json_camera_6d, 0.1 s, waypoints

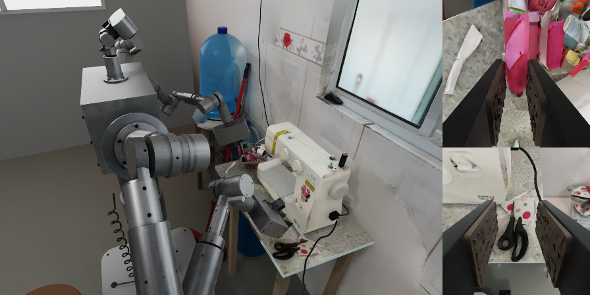R 192 223 815, 68 41 61, 38 52 -76, 28. L 88 23 1264, 34 77 54, 94 -29 -18, 14. Camera 821, 0 -83 -56
{"right": {"position": [0.192, 0.223, 0.815], "rotation": [0.632, -0.749, -0.201, 0.377, 0.524, -0.764], "gripper": 0.028}, "left": {"position": [0.088, 0.023, 1.264], "rotation": [-0.021, -0.567, 0.823, 0.940, -0.292, -0.177], "gripper": 0.014}}

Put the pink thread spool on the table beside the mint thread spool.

{"right": {"position": [0.191, 0.223, 0.815], "rotation": [0.631, -0.750, -0.198, 0.379, 0.521, -0.765], "gripper": 0.027}, "left": {"position": [0.106, 0.080, 1.206], "rotation": [0.113, -0.543, 0.832, 0.938, -0.217, -0.269], "gripper": 0.012}}
